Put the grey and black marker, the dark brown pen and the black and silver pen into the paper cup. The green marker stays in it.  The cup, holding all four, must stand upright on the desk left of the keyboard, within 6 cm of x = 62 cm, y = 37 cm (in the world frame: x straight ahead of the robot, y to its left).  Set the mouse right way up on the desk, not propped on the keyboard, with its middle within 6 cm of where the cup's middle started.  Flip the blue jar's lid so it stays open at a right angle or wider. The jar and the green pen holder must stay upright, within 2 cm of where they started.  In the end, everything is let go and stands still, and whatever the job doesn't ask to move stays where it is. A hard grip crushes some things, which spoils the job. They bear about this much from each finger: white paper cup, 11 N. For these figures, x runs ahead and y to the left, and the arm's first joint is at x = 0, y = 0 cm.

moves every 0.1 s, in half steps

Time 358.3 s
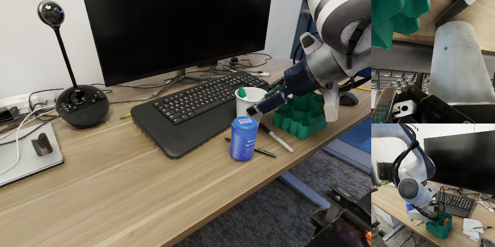C532 R542580388438568539447500415089e588441301

hold
hold
hold
R500496500
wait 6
R499498496500500500494
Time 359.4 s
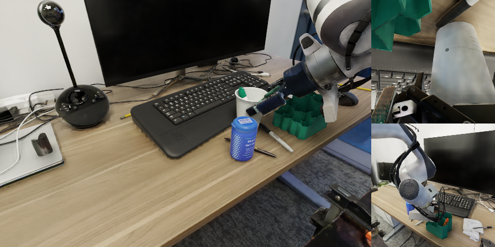C532 R542581389438568539447500415088e588441302

R499498496500500500494
R499498496
R500498496
R497494499
R494490500
R491480504
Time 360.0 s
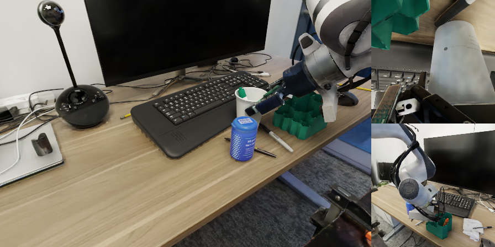C532 R541581388438568538447499415083e588441301

R486472508
R488454507
R494440507
R497428503
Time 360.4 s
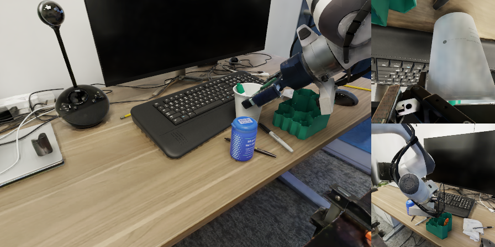C532 R538575390437567539447499415083e589439300

R500420500
R504442494
R508466488
R511488485
